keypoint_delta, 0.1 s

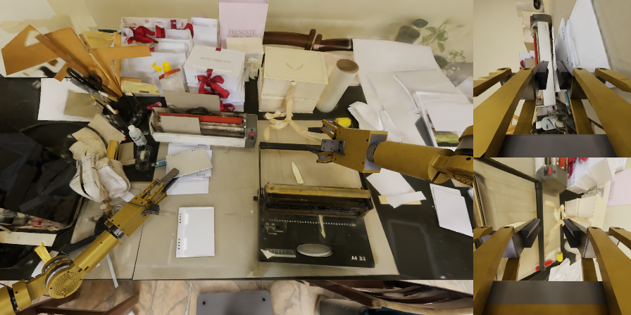R 243 497 335, -16 76 63, 3 -64 77, 43. L -191 651 279, 52 20 83, -10 98 -17, 15. Camera 703, 3 88 48, 100 -4 0

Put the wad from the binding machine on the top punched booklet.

R500500500500503496500497503 L502485507492533489498524499
